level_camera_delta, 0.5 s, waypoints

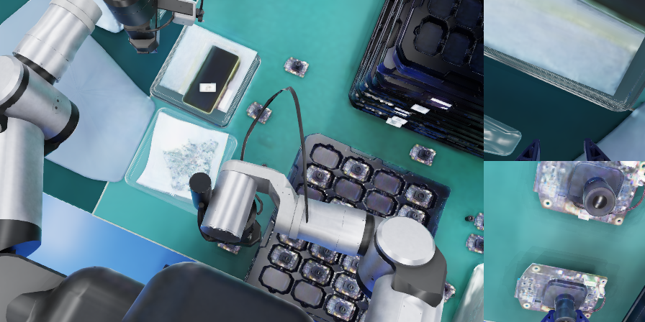R -24 959 4, -3 99 -17, 99 1 -14, 14. L -190 879 433, 10 99 0, 1 0 -100, 30. Camera 1002, 0 98 19, 100 0 0

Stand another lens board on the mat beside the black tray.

R498512500500500500486 L500500500500500500501
